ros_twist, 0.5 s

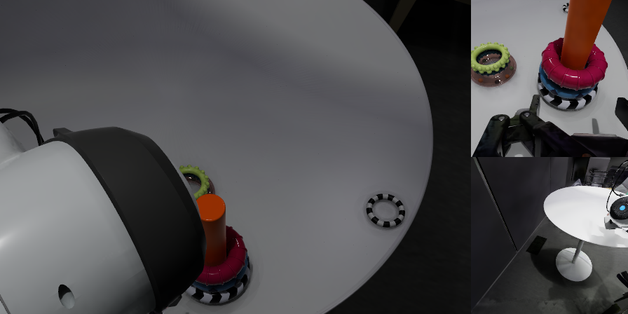R 453 -68 72, 11 -83 -55, -99 -15 3, 88. Camera 11 -14 950, 55 -19 -81, -33 -94 0

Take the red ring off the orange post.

twist: {linear: {x: -0.002, y: -0.022, z: -0.013}, angular: {x: -0.01, y: 0.00, z: 0.00}}
gripper: {position: 0.088}
